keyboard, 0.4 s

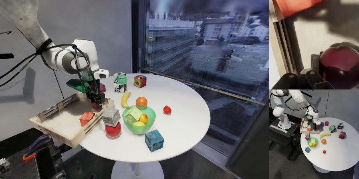R -217 388 525, -1 100 -2, -82 0 57, 55. Camera 429, 0 48 88, 100 1 0

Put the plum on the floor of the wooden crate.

> f1 s1 x40
